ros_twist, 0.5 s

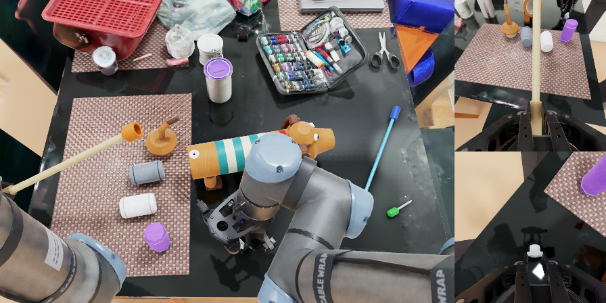R 250 -18 16, -11 14 -98, 77 63 0, 27. L 326 458 89, 11 -57 -81, -98 -19 0, 21. Camera 1 -7 854, 48 3 -88, 1 -100 -2

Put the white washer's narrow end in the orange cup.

right_twist: {linear: {x: 0.024, y: 0.016, z: 0.100}, angular: {x: -0.01, y: -0.01, z: -0.07}}
right_gripper: {position: 0.000}
left_twist: {linear: {x: 0.000, y: 0.000, z: 0.000}, angular: {x: 0.00, y: 0.00, z: 0.00}}
left_gripper: {position: 0.000}
